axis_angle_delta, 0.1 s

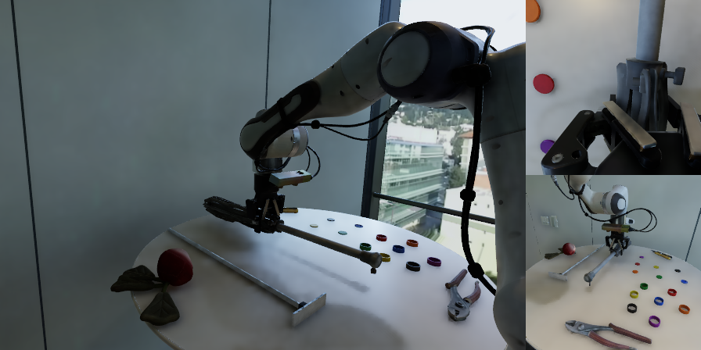R 632 -97 45, -2 0 -100, -4 100 0, 61. Camera 18 470 347, 74 -66 -16, -66 -75 4

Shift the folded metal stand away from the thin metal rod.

position: 0.4 -0.4 -2.0; rotation: 0.12 -0.56 0.82 1.8; gripper: 2.1
